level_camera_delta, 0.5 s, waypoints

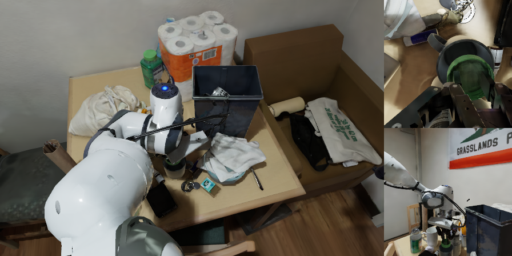R -71 792 427, 0 100 -1, -80 0 -61, 32. Camera 919, 0 82 57, 100 0 0

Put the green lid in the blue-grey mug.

R502538498500500500512
